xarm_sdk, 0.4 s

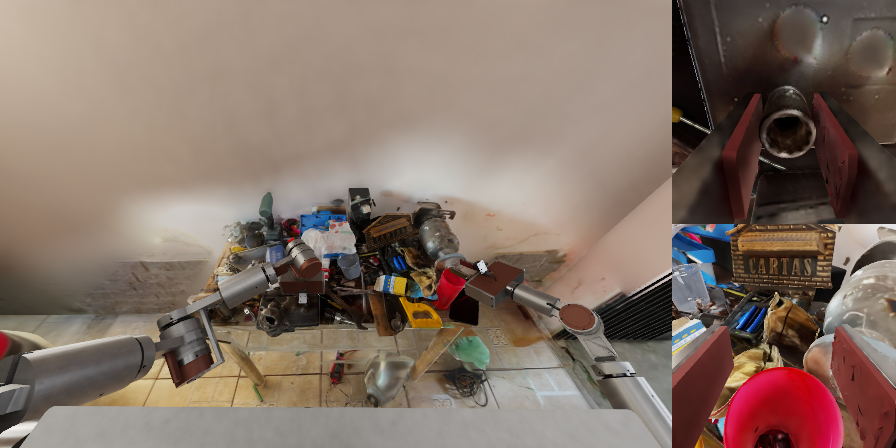R 537 -413 241, 79 47 -40, 54 -84 9, 45. L 510 123 70, 0 0 -100, -2 100 0, 22. Base. Camera 61 0 881, 73 1 -68, 1 -100 -1
right.set_servo_cartesian([537.3, -413.1, 241.4, 168.0, -65.6, 44.0])
right.set_gripper_position(458)
left.set_servo_cartesian([509.6, 122.6, 70.1, -179.9, 0.2, -179.1])
left.set_gripper_position(225)
base.move(0.0, 0.0, 0.0)

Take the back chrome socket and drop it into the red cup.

right.set_servo_cartesian([537.3, -412.9, 241.4, 168.0, -65.6, 43.9])
right.set_gripper_position(467)
left.set_servo_cartesian([508.1, 122.7, 74.1, -180.1, 0.0, -179.3])
left.set_gripper_position(75)
